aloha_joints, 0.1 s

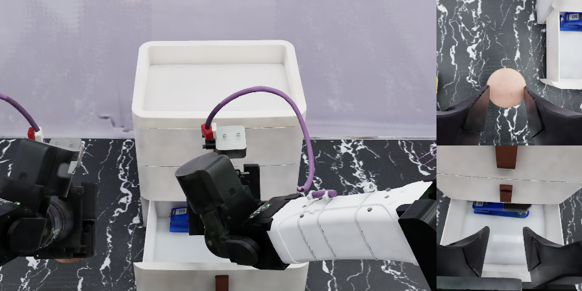R joints 49 107 69 5 42 21, 401 -9 130, 92 2 -39, 4 -100 4, 54. L joints -22 73 48 -19 -17 -15, 329 216 131, 75 1 -66, 1 -100 0, 53. Camera -241 5 737, 80 -1 -60, 0 -100 1
[-0.383, 1.265, 0.837, -0.335, -0.301, -0.267, 0.58, 0.850, 1.861, 1.211, 0.086, 0.735, 0.367, 0.59]

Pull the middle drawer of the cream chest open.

[-0.385, 1.266, 0.841, -0.337, -0.297, -0.269, 0.52, 0.855, 1.861, 1.213, 0.110, 0.760, 0.383, 0.59]
